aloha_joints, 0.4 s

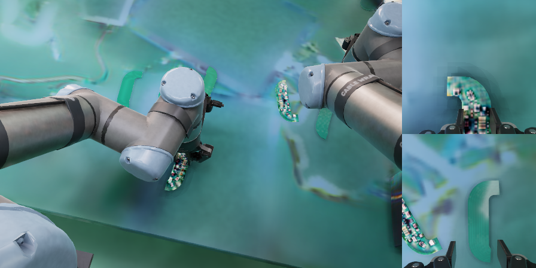R joints -71 -106 -113 -51 91 30, 540 -255 69, 1 2 -100, -19 -98 -2, 51. L joints -104 -94 -136 -41 90 -10, 336 80 29, 0 0 -100, -7 -100 0, 32. Camera -2 3 861, 44 5 -89, 20 -98 4
[-1.823, -1.635, -2.371, -0.710, 1.568, -0.181, 0.37, -1.237, -1.850, -1.967, -0.887, 1.583, 0.521, 0.58]

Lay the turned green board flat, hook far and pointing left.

[-1.823, -1.639, -2.376, -0.703, 1.570, -0.179, 0.20, -1.242, -1.865, -1.966, -0.881, 1.573, 0.513, 0.59]
